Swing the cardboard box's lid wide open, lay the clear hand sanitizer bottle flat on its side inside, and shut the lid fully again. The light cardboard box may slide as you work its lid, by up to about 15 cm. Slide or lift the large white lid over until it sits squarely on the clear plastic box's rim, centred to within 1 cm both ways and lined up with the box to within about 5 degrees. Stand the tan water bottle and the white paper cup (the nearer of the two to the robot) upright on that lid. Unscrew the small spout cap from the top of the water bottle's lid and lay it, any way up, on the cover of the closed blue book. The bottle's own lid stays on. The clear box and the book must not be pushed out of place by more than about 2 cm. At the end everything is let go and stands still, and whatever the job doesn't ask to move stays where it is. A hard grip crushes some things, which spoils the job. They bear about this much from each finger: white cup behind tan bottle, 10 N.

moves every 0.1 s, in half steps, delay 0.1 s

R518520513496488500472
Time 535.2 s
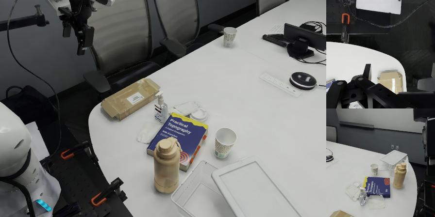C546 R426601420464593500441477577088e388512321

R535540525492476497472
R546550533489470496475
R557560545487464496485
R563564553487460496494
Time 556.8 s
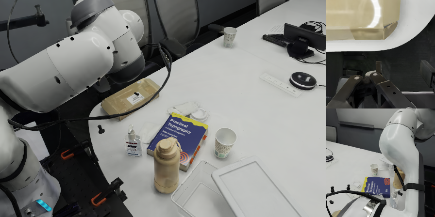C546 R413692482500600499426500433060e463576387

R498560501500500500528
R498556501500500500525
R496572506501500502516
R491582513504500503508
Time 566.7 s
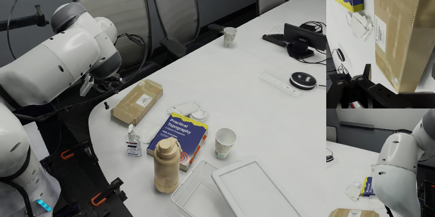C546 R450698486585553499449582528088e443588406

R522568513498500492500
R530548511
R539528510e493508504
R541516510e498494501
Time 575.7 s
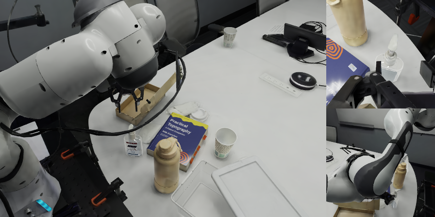C546 R462672419507565425401497488060e471567370

R513498498491498491500
R516496501494500492500
R519494502494500492500
R519494502494500492500
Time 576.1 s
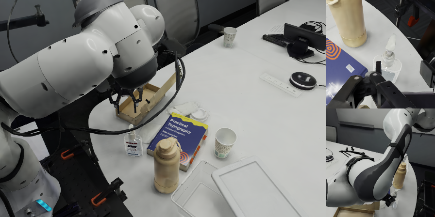C546 R461673418508564423401496487060e471568372

R518494500494500492500
R514496502496500493500
R510498502497500495500
R505498502
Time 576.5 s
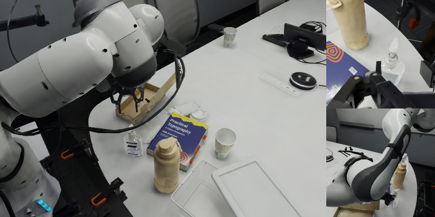C546 R463673418509562422401498487060e470568373

R504500500
hold
hold
hold
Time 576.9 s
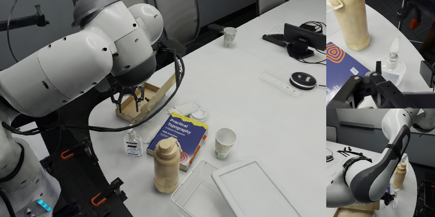C546 R463672419509561421401499487060e470568374

hold
hold
hold
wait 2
R500526487502502499500
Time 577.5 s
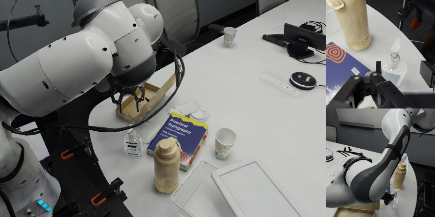C546 R464672419510561422401499487060e470568373

R503550474502506499500
R504572460500508500500
R501586453503510501500
R500584446504508503500
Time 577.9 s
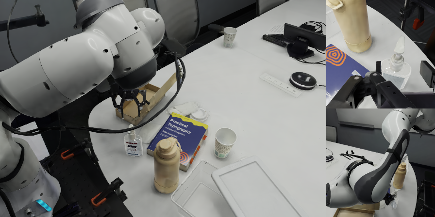C546 R465678415510560420401501489060e471570373

R497576441505506504500
R495554451506504504500
R493538463506502504500
R493524477508500503500
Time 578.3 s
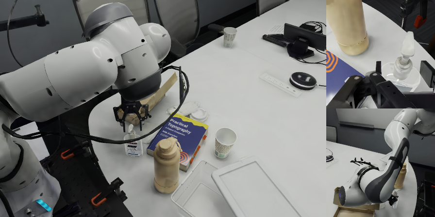C546 R466688406507559420400500491060e474575369

R493518486507500501500
R492514493505500502500
R493512495
R494510496505500502460
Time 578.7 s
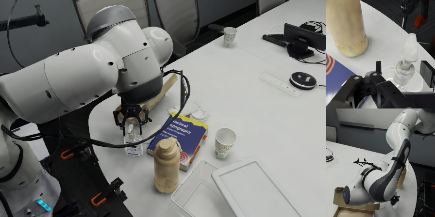C546 R466690404507559420400500491060e475575367

R495510498505500502460
R493510499505500502460
R493508499505500502460
R495506498505502502462
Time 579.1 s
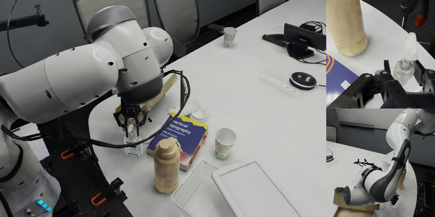C546 R466690404507560420400500491034e475575367

R499504498503502501471
R499502498503500501472
R499502498503500501473
R497502499503500501473
hold
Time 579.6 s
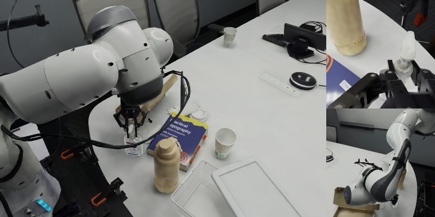C546 R465691404507560421400500491027e475575367

hold
hold
hold
R498478501
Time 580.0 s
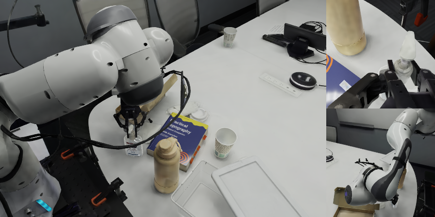C546 R465691404507561421400500491027e475575366

R498452501
R499428503
R503406501
R503416496
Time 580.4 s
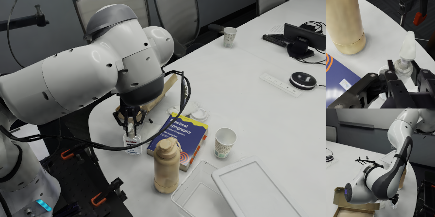C546 R465688405507563423400499491027e476573364

R502432490493500499490
R501452488491500500490
R498464487491500500490
R497470490492500502490
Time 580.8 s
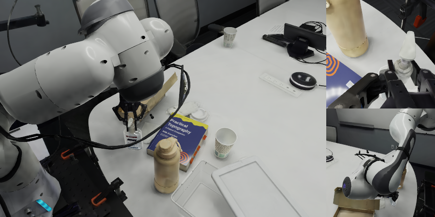C546 R466682405508564424400501491027e475568362

R497470490492502502490
R499472494492502502490
R502478499
R504486503
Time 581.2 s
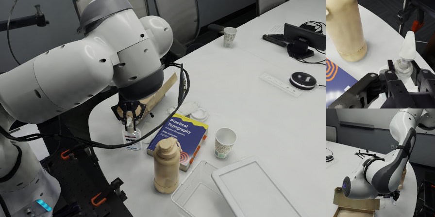C546 R465679403507562422400500492027e475567362

R503496505
R503502505
R502504504
R500504504
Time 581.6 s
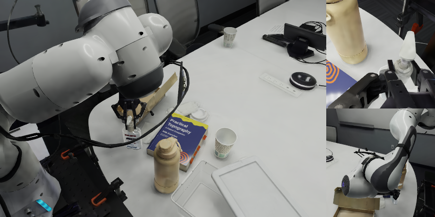C546 R465678403506561421400500492027e475566362

R499504503
R499504503
R498506501
R498506501
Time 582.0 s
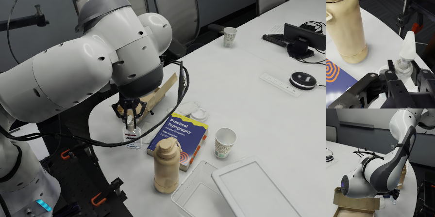C546 R465678404507561421400500492027e474566363

R499506498
R499504498
R498504501
hold
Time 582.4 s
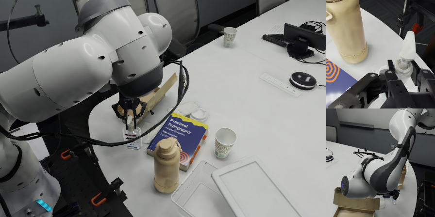C546 R466678404507561421400500491027e474567363

hold
hold
hold
hold
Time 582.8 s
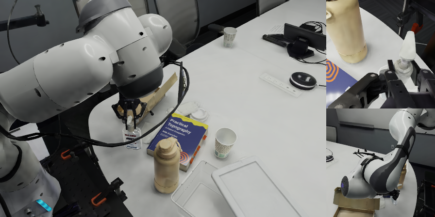C546 R465678404506561421400499492027e474567363

hold
R474468520513504495490
R449438542527506491490
R430412560540510486490
R422400562546514481490
R436416559549514477490
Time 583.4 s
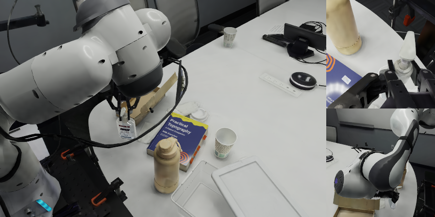C546 R459673411504567426400500494027e474565362

R449438558549516477490
R468466534536512482490
R481490528536514482490
R489504530540516482490
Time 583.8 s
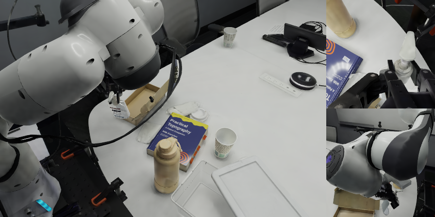C546 R450661423506583444400509501027e472556355

R498516541548518480490
R507522548554516477490
R513530552554516477490
R516536553554516477490
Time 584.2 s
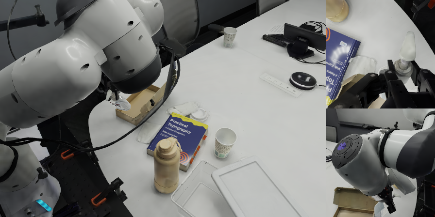C546 R448664431508592462402513512027e473554351

R516542557554516477490
R515548560554516477490
R513552561554516479490
R511552562554516482490
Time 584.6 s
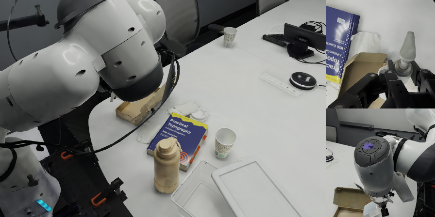C546 R452671440516597484405520524027e474555347

R509552565555514485490
R507554571555514485490
R504556574551512490490
R500556579546512493490
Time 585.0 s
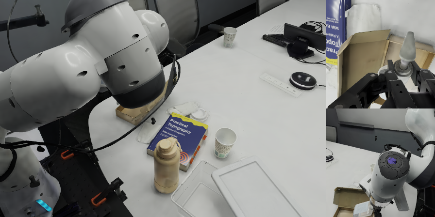C546 R457679449526596506409522536027e475559347

R498554584542510494490
R502554591542510494490
R504554597544508493490
R502550589540508495490
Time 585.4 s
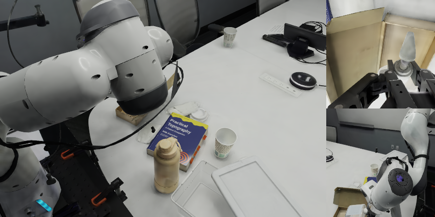C546 R460688459533592522413521545027e478567351

R502556584541508497490
R503560581543508496490
R499550568536504500490
R498560544526502503490
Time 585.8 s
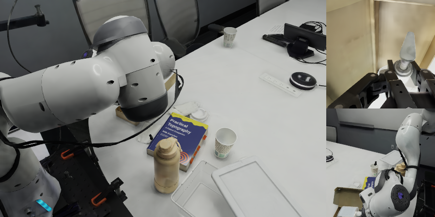C546 R464697469541584535417519552027e479577356

R500566527516500505490
R498570519514498506490
R493572517513496507490
R484558517513496507490
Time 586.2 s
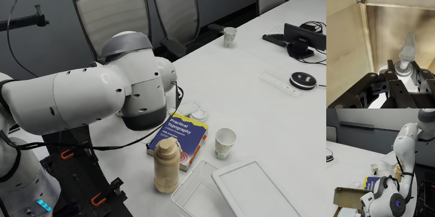C546 R467707471542582538418517555027e480586358

R478542518510496506490
R475524522510496506490
R475512522512496505490e493500522
R477504521512494505490e493490522
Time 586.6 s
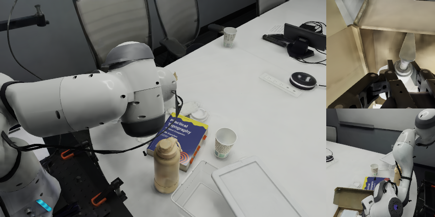C546 R468715471542583538418516555027e480592359

R478500518512494505490
R479500511509494504516
R478500509509496504516
R479500506509496504516
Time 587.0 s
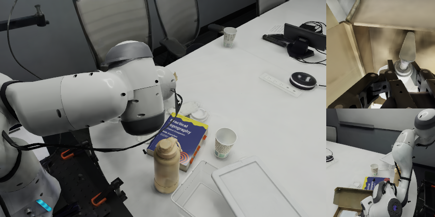C546 R468716472542582539418516555030e479592360

R479498506509496504509
R483492506506496504500
R491490505
R496488502
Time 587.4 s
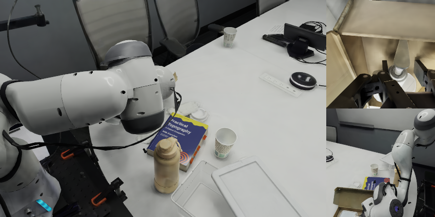C546 R465717473539582541417512554043e479592362

R500492500
R500494496
R497498495
R497500495
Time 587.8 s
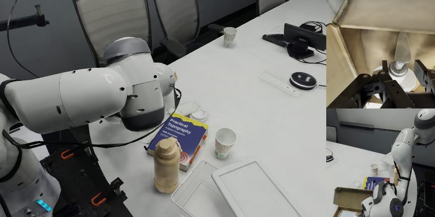C546 R465716474539582543417512554043e479591362

R498502496
R489482488
R483464480
R477444473
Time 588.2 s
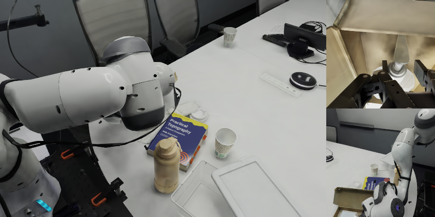C546 R464715473539582543416512553043e479590362

R477430469
R479408472
R480392474
R481378485497504499500
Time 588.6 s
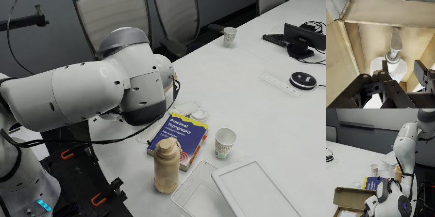C546 R460706471538581545415511552043e479582360

R484368490496504497500
R493404490494504496500
R503440487494502496500
R508474485494502496500
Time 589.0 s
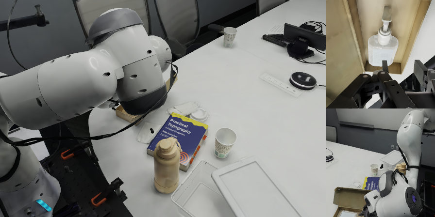C546 R456690472538581545416510553043e478572357

R511490486493502499500
R510496488494504501500
R511496490494504501500
R509494495
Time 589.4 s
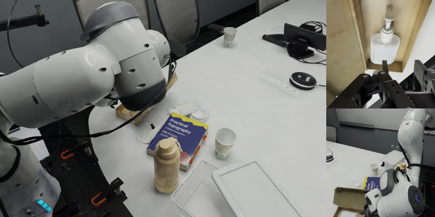C546 R456689470539581544416511554043e477569356

R504494500
hold
hold
R496504502
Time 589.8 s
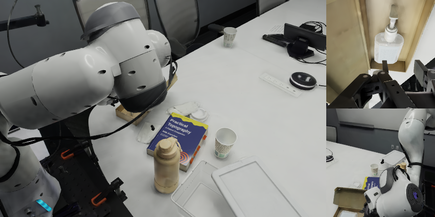C546 R458688470540581543417512554043e478569355

R496504502
R496504502
R499504503
hold
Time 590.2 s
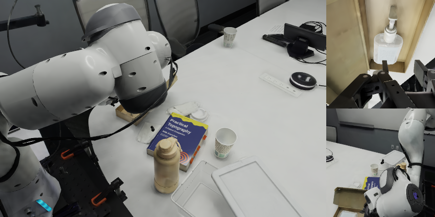C546 R457688470539582542417512554043e478569355

hold
R502500504
R502498504
R502498504
R502500504
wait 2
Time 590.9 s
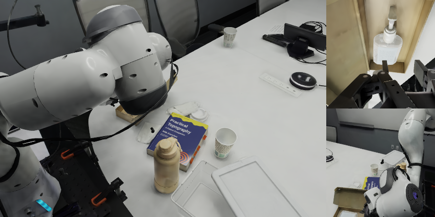C546 R457688470539582542417512554043e478570355

hold
hold
R508458498496498509460
R518414495492498520460
R538378487489496530460
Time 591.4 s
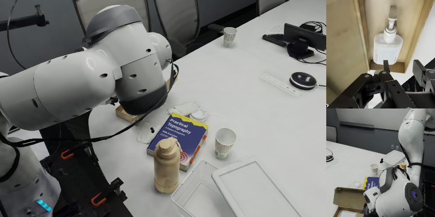C546 R457686470537583541416511554035e478569353

R561360478489496535469
R589374464490494537478
R603396455488494538488
R603434455489496532500
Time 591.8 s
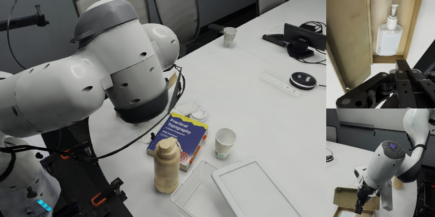C546 R466668468519592535415498552002e478562341

R595462463492496529500
R584482471493496526500
R576498477493496526500
R575510480491496527500
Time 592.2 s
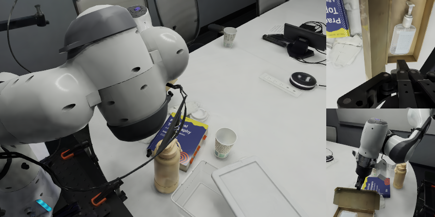C546 R483661461505595530415488551000e477561330

R575518480491496527500
R572534483492496529500
R569550485491498531500
R564562485491498531500
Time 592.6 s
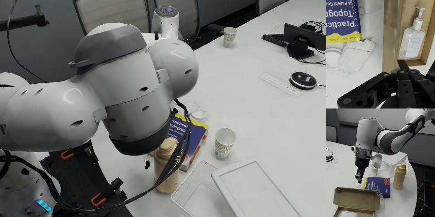C546 R495664457492596525416480550000e479568328

R554578491491498531500
R544588498490498530500
R536594504489498528500
R510594520492498520500
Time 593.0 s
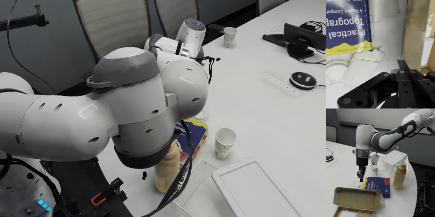C546 R503674452477595521419470550000e482579329

R487590531495500512500
R474576533496500505500
R460560541
R456548545
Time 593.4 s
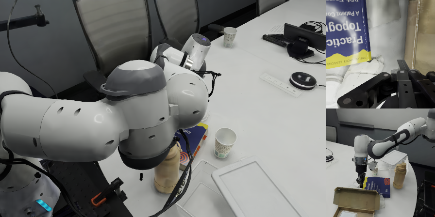C546 R500687455469593519421463549000e483589335

R448512551497504495500e497482547
R442482554496506493500e497462542
R436466555496508493500
R431460551495508491500
